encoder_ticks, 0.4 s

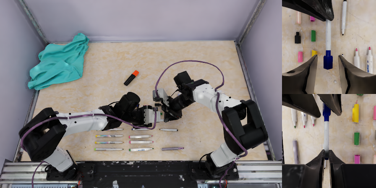R joints 23 90 54 -45 -44 -57, 215 -110 79, -17 70 -70, 97 -2 -25, 8. L joints -52 91 45 4 19 36, 213 -36 74, 15 -76 -63, -97 0 -24, 37. Camera -156 -26 969, 49 2 -87, 0 -100 -3
2305,3070,2667,1539,1546,1400,8,1455,3082,2561,2094,2269,2452,37

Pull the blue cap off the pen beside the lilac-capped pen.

2306,3069,2664,1536,1547,1401,0,1456,3082,2558,2091,2272,2454,38
